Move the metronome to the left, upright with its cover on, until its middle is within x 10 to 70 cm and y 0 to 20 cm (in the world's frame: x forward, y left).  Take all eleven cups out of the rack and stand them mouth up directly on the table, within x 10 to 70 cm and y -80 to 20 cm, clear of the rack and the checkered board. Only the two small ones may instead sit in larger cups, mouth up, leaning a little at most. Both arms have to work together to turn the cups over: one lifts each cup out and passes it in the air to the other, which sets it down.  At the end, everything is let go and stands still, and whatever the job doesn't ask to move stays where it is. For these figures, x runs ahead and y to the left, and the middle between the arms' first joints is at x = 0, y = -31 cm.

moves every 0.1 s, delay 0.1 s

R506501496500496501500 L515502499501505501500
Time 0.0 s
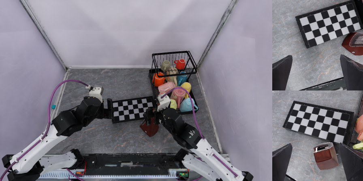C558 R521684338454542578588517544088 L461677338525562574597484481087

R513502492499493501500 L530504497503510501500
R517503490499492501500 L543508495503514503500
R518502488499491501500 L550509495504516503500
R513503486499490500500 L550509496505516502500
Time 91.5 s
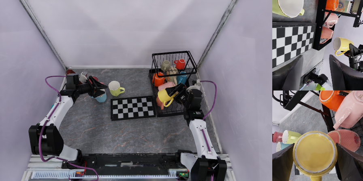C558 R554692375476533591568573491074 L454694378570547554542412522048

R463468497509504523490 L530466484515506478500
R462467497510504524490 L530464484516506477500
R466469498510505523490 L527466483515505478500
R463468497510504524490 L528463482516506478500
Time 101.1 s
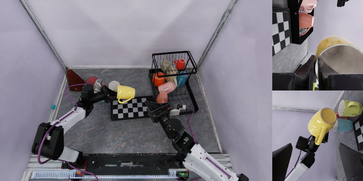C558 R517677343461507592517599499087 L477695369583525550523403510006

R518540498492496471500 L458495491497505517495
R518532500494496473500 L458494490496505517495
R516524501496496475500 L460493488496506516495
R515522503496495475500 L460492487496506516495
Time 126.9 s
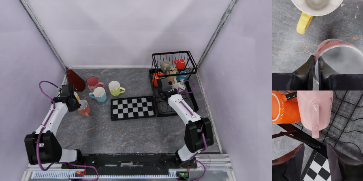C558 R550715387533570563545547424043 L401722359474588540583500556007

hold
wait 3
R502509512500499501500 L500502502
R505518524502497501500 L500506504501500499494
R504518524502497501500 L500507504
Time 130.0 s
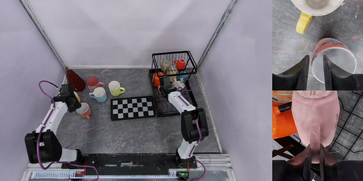C558 R554726397531571563546547425014 L402721359475589539583499556025

R501484493498500499493 L517454491504500490500
R501478492 L521455492507500487500
R501475492 L523459493508500486500
R499464485500500502490 L531461494511501483500
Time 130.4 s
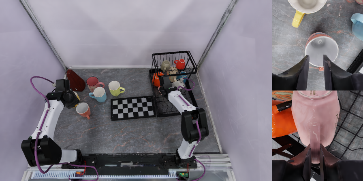C558 R554725396531573561546544423014 L406708360483588545582488556025

R496454478500500504490 L538463495513501479500
R490447469500498507490 L542470493512501478523
R485443462499497511490 L542475493511501479523
R480444461500496514490 L542482495510502480517
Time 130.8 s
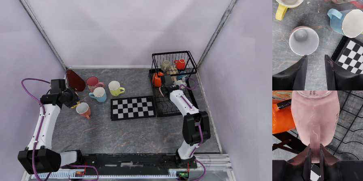C558 R555719391530576557546541421014 L413697360496583556578468554039

R482454474502498511490 L531491496507501485500
R478456477502498512490 L530494498507501486500
R474457477502497513490 L530492499509501486500
R469454474501496515490 L535490499511502484500
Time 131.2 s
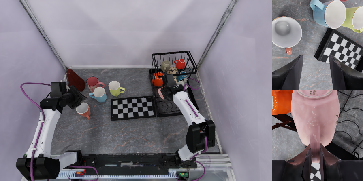C558 R550711382520582554545541421014 L422695359507579561572454551048

R474456478503497513490 L529490499509502487500
R472453479504497514490 L529488501510501486500
R470453480503497514490 L531489502511501485500
R465452478501496516490 L536491500511501483500
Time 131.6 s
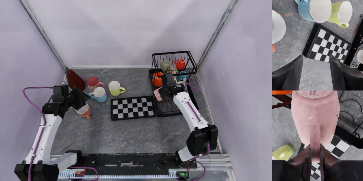C558 R542705375509585551544543421014 L429693358516572567566441547048

R471457483502497513490 L529491500510502487500
R469457482502496514490 L529487502511501486500
R469459480501496514490 L529488502511501485500
R464455478500495515490 L534490500512501483500
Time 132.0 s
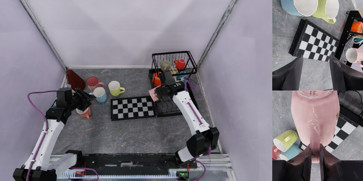C558 R534697371498587549543545421014 L437692358525564572558430542048

R470459483501496513490 L528489500510501487500
R468460483500495513490 L528486502511501486500
R468464483499495513490 L529485503512501485500
R463463481497494514490 L532488501513500484500
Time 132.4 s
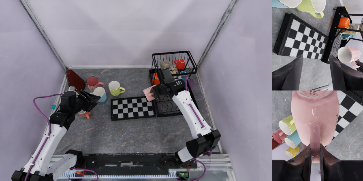C558 R525687367486587547542548423014 L446691358533555577549421536048

R468470485498494512490 L525489500511500487500
R467469484498494513490 L526484502513499486500
R467469484497494513490 L527482504515498484500
R466466484497494513490 L530485502514499483500
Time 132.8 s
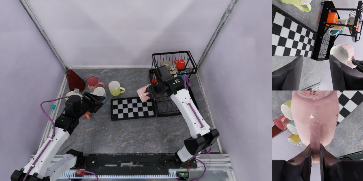C558 R517681363476587543542549424014 L454691357540545580539413529048

R464464486500494514490 L536484501516499480500
R468467488501494512490 L537479502518498478500
R478474490501496510490 L530478503516497481500
R485480494501498508490 L526477504515497481500
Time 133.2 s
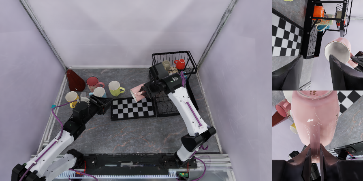C558 R508674361466585540543552426014 L466691355548530582526405520048

R491485495501499506490 L520476506514496482500
R493486496501500505490 L520480503514496483500
R493486496502500505490 L519483500512498485500
R493485497503500505490 L514485500510498488500
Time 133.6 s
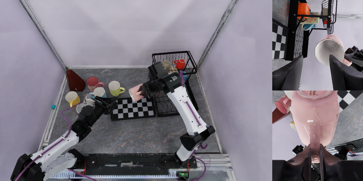C558 R506673360465585539543551425014 L474689356551516585512401511048

R494486497503499505490 L509487500508498490500
R495487498503499504490 L507491499506498492500
R497488499503500504490 L507496497505499494500
R499491500503500502490 L508500497504500496500
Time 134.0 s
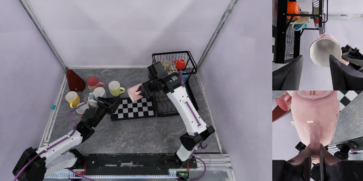C558 R505671359463584538541552425014 L478687356551507586504400505048

R500494500 L508501497503500496500
R501495500 L506501497503500497500
R501495500 L503500497502500497500
R501495500 L501499497
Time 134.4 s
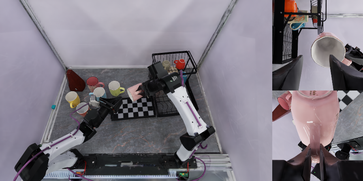C558 R504671359462584539541553426014 L480687356551504586502400504048

R501497500 L500499497
L501500497
L501501497
L501501497
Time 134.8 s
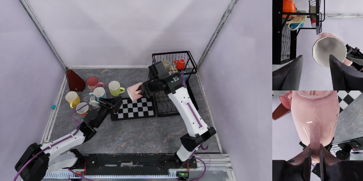C558 R505669359461583540540555426014 L480687356551503586500400503048

hold
hold
hold
hold
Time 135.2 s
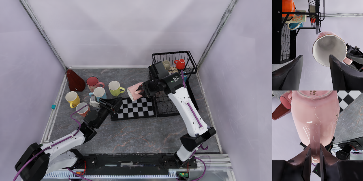C558 R505669359461583540540555426014 L480687356551502586500400502048

hold
hold
L509498505502500499510
L518494511504500496510
L526496516504501496508
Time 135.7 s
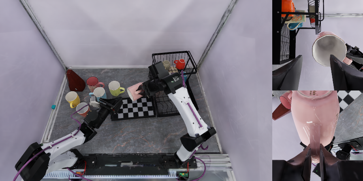C558 R505669359461583540540555426014 L481688356551502586500400502054

L528491518504500495500
L520479515506500494500
L518473513506499494500
L516476512505499495500
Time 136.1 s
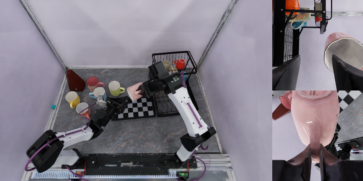C558 R505669359461583540540555427014 L489693360552503585500400504058

L517480513504499496500
L513485510503500497500
L511487509502500498500
L510486508503500497500
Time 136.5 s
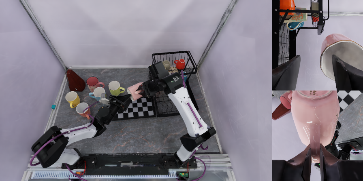C558 R505669359461583540540555427014 L493691362552501585499400502058

L511485508503500497500
L512487508502500498500
L509486506502500498500
L509485507502500497500
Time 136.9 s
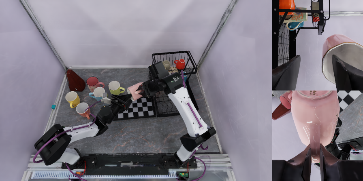C558 R505669359461583540540555427014 L495691363552501585499400502058

L509489507
L508491506
L506489505
L504486504503500498468
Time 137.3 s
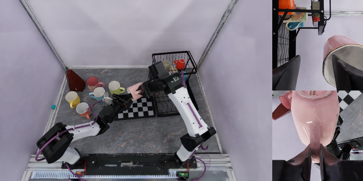C558 R505669359461583540540555427014 L497692364552502585499400503058

L503484504503500497468
L503484504503500497476
L502489504
L502491504
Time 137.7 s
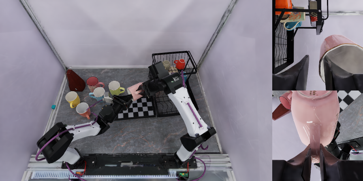C558 R505669359461583540541555427014 L497690364553499585497400501026

L501495503
hold
L500502501499499501484
L500502501499500501484
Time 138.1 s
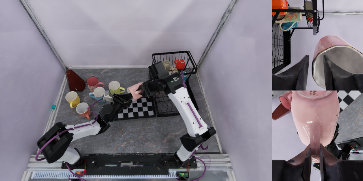C558 R505669359461583540541555427014 L498688365553497585496400499025

L500502501499500501488
L500502500
hold
hold
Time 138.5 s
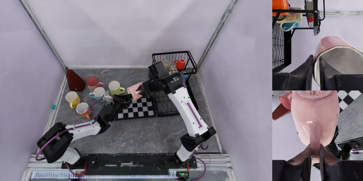C558 R505669359461583540541555427014 L498688365552498585497400500011

L499500500500500500489
L499500500500500500489
L499501499500500500493
L500501499500500500493
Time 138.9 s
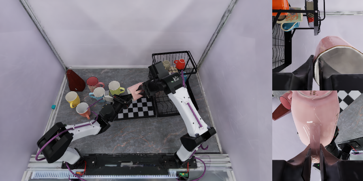C558 R505669359461583540541555427014 L498688365552498585497400500008

L499501499500500500493
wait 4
R500501500500500500514
R500501500500500500510
R500501500500500500509
R502505495497500499500 L500494500502500498494
R502505495497500499500 L501490499503500497494
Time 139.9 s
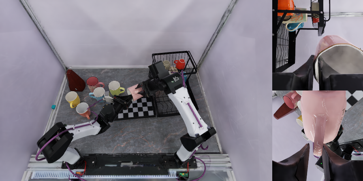C558 R504668361460581543540557428024 L498691365552502586500400503007

R502505495497500499500 L501489499503500497494
R502505495497500499518 L501490499503500497494
R502505495497500499518 L500490500503500497494
R502505496497500499514 L500490500503500497494
